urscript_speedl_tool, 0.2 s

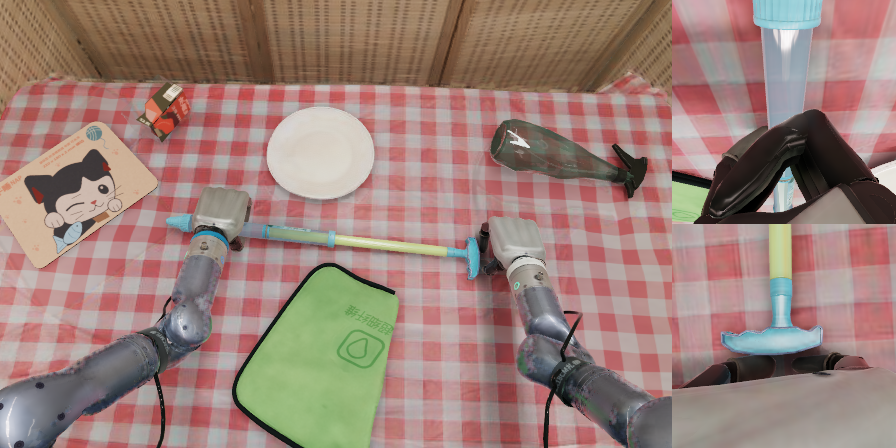R 289 855 269, -34 94 -1, 11 5 99, 13, tips -4 97 107, -20 111 139, -26 79 95, -37 81 73, -56 79 71. L -147 849 312, 34 94 -4, 9 0 100, 22, tips 13 94 114, 31 117 137, 29 79 81, 42 79 67, 57 78 57. Camera 861, 2 93 36, 100 -3 0

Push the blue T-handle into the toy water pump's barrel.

speedl(in_tool([0.089, 0.000, 0.031, 0.00, 0.00, 0.00]), a=5) # right
rq_move(227) # right
set_thumb([0.000, 0.000, 0.000]) # right
set_index([0.000, 0.000, 0.000]) # right
set_middle([0.000, 0.000, 0.000]) # right
set_ring([0.000, 0.000, 0.000]) # right
set_little([0.000, 0.000, 0.000]) # right
speedl(in_tool([-0.023, -0.002, 0.008, 0.00, 0.00, 0.00]), a=5) # left
rq_move(255) # left
set_thumb([0.000, 0.000, 0.000]) # left
set_index([0.000, 0.000, 0.000]) # left
set_middle([0.000, 0.000, 0.000]) # left
set_ring([0.000, 0.000, 0.000]) # left
set_little([0.000, 0.000, 0.000]) # left
